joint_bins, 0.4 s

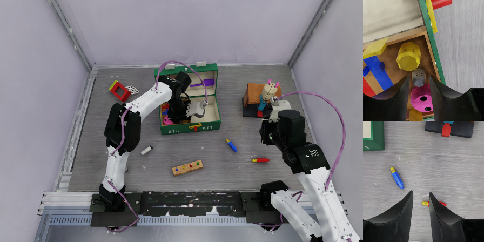R joints 13 40 50 -48 7 5, 217 -275 220, 79 6 -61, 8 -100 1, 22. L joints -34 122 105 -65 16 66, 351 54 83, -6 -29 -96, -98 18 1, 27. Camera -159 17 955, 50 2 -87, 0 -100 -2

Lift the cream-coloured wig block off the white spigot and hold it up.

136 123 94 215 172 116 63 129 126 140 114 129 128 97
